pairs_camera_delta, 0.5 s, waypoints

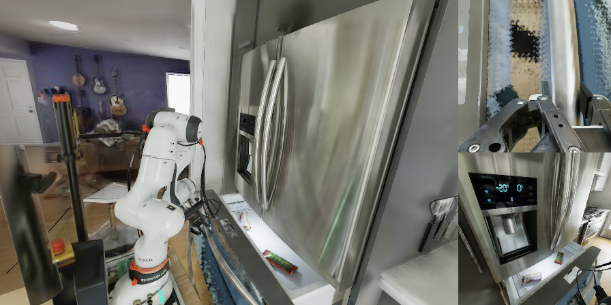R -111 444 1057, 63 77 -7, -77 62 -11, 32. Camera 600, 7 -96 -26

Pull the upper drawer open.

position x=-98 y=+9 z=-37 rotation rx=+1.1 ry=-0.3 rz=+2.8 grip=-32
